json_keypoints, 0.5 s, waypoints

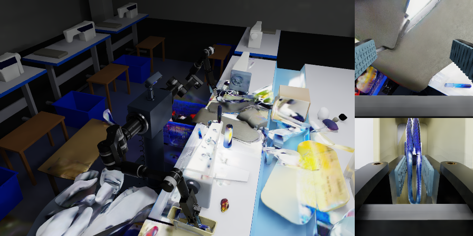R 661 -567 48, 34 4 -94, 10 -99 0, 20. L 343 496 202, 30 0 -95, 62 -76 20, 84. Base. Camera 943 -1360 1285, -37 74 -56, 89 45 0
{"right": {"points": [620.7, -571.4, 161.2, 658.9, -547.1, 48.3, 663.1, -587.1, 48.2]}, "left": {"points": [307.1, 496.2, 317.0, 375.3, 456.2, 212.7, 310.3, 535.3, 192.2]}, "base": [0.0, 0.0, 0.000]}

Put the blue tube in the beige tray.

{"right": {"points": [620.7, -570.8, 161.2, 658.4, -541.2, 48.3, 663.5, -591.5, 48.2]}, "left": {"points": [307.2, 496.2, 317.1, 375.3, 456.3, 212.7, 310.3, 535.3, 192.2]}, "base": [0.0, 0.0, 0.001]}
